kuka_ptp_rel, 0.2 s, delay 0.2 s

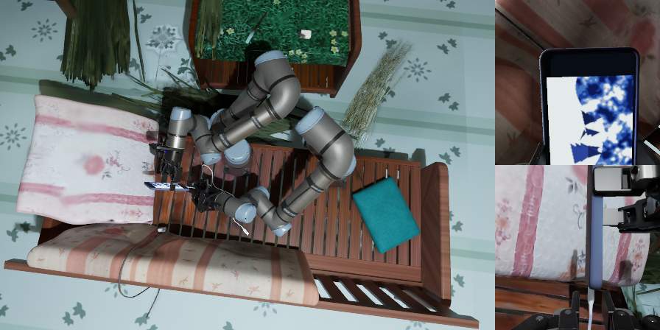R joints 49 -106 -114 -14 33 21, -205 415 263, 31 84 -44, 90 -12 42, 24. L joints 31 -57 -149 -11 135 19, -222 493 322, -90 11 -42, 39 64 -66, 79. Camera -464 137 1750, 25 3 -97, 12 -99 0

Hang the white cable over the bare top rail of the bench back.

R: PTP_REL {A1 -0.12, A2 -0.09, A3 0.07, A4 0.20, A5 0.13, A6 -0.09}
R: GRIP(0.0)
L: GRIP(38.7)
